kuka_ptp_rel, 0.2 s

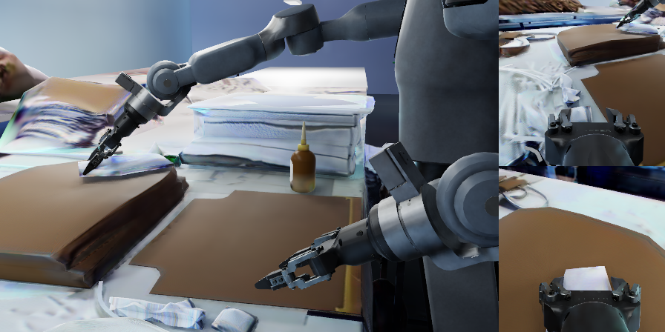R joints 22 85 -78 32 98 -27 -5, 824 22 97, 59 37 -72, 53 -85 -1, 84. L joints 151 -49 -73 -122 -50 -10 16, 252 404 86, 82 -22 -53, -26 -97 0, 65. Camera 101 989 398, 29 -92 -25, -95 -30 -1

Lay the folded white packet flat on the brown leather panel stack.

R: PTP_REL {A1 -0.58, A2 0.67, A3 -0.17, A4 -1.14, A5 -0.18, A6 0.33, A7 -0.40}
R: GRIP(43.3)
L: GRIP(66.4)
